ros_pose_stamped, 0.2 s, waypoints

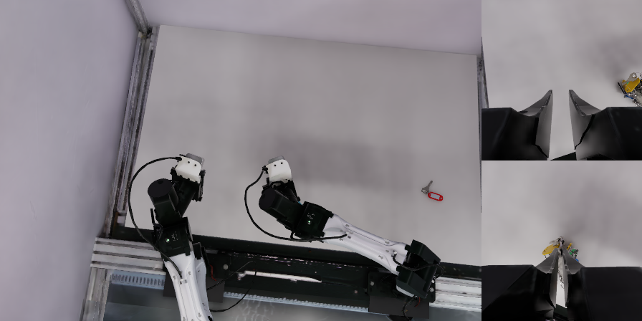R 238 99 151, 69 30 -66, 44 -90 6, 1. L 242 315 232, 87 -24 -43, -26 -97 2, 19. Camera 11 173 1369, 23 3 -97, 11 -99 0
right_pose: {position: {x: 0.2378, y: 0.0990, z: 0.1511}, orientation: {x: -0.884, y: -0.218, z: -0.407, w: 0.069}}
right_gripper: {position: 0.0014}
left_pose: {position: {x: 0.2416, y: 0.3153, z: 0.2324}, orientation: {x: 0.840, y: -0.106, z: 0.526, w: 0.079}}
left_gripper: {position: 0.0195}

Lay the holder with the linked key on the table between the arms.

right_pose: {position: {x: 0.2706, y: 0.1043, z: 0.1980}, orientation: {x: -0.871, y: -0.215, z: -0.431, w: 0.096}}
right_gripper: {position: 0.0000}
left_pose: {position: {x: 0.2406, y: 0.3148, z: 0.2323}, orientation: {x: 0.840, y: -0.108, z: 0.527, w: 0.077}}
left_gripper: {position: 0.0201}
